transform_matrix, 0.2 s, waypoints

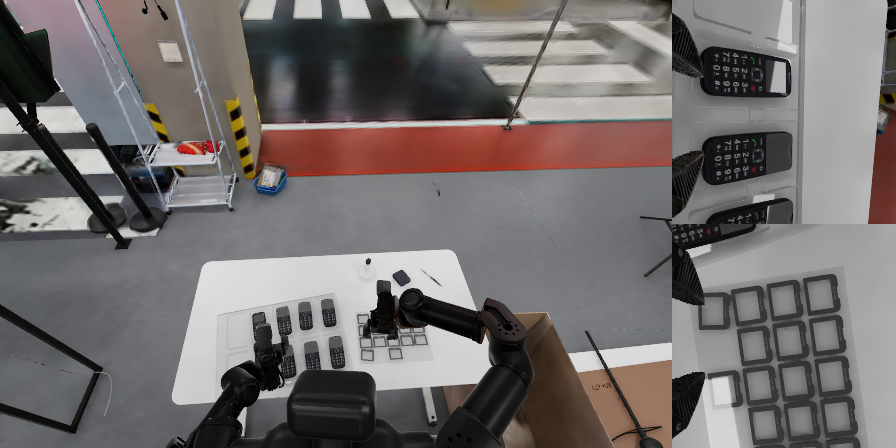R 399 -178 108, 2 -4 -100, -12 -99 3, 59. L 432 221 47, 70 14 -71, 21 -98 2, 64. Camera -55 1 1279, 65 -2 -76, -3 -100 1
right matrix: 0.992 -0.121 0.018 0.399 -0.120 -0.992 -0.036 -0.178 0.022 0.034 -0.999 0.108; gripper: 0.059
left matrix: 0.688 0.207 0.696 0.432 0.157 -0.978 0.136 0.221 0.709 0.016 -0.705 0.047; gripper: 0.064

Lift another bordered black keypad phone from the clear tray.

right matrix: 0.993 -0.121 0.018 0.399 -0.120 -0.992 -0.037 -0.178 0.023 0.034 -0.999 0.107; gripper: 0.061
left matrix: 0.684 0.208 0.699 0.375 0.156 -0.978 0.139 0.236 0.712 0.014 -0.702 0.052
